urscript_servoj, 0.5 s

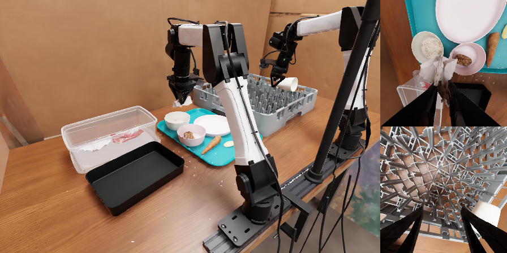R joints -13 105 93 -65 0 -43, 394 -340 166, 23 -7 -97, 50 -84 18, 65. L joints -9 125 124 -80 0 74, 454 181 172, 15 -2 -99, -98 -10 -15, 19. Camera -173 564 475, 72 -49 -50, -57 -82 -1
servoj([-0.2224, 1.8402, 1.6263, -1.1359, 0.0048, -0.7590]) # right
rq_move(76) # right
servoj([-0.1615, 2.1823, 2.1633, -1.3930, -0.0056, 1.2955]) # left
rq_move(203) # left

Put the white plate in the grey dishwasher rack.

servoj([-0.0588, 1.7319, 1.4680, -1.0742, 0.0348, -0.8221]) # right
rq_move(101) # right
servoj([-0.0134, 2.1265, 2.0952, -1.2736, 0.0008, 1.4741]) # left
rq_move(255) # left
